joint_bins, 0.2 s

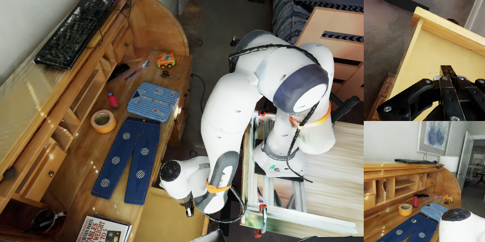R joints 18 23 18 -143 9 157 6, 311 281 154, -24 7 -97, -33 93 15, 4. Camera 315 458 1109, 11 -52 -85, -98 -20 0

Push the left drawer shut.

136 129 131 123 136 130 146 1
